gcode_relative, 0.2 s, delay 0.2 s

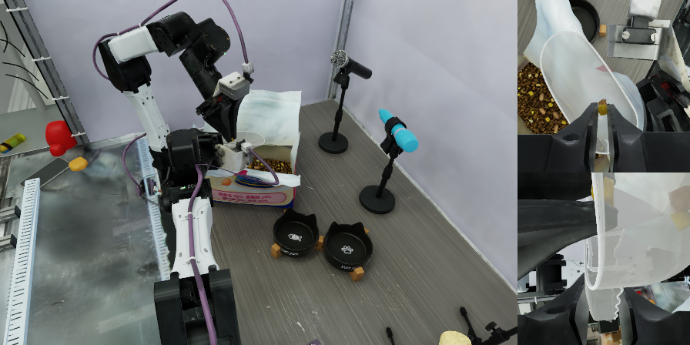R 84 117 315, 46 87 -19, 4 -23 -97, 27. L 156 59 344, 31 -64 -70, -89 -45 2, 7. Camera 8 -529 843, 24 65 -72, 94 -34 0

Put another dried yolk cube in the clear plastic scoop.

T1 G91 G1 X0.0 Y0.0 Z0.0 A0.0 B0.0 C0.0 S0.0
T2 G91 G1 X0.9 Y-1.1 Z14.6 A-0.3 B-0.2 C0.0 S22.4
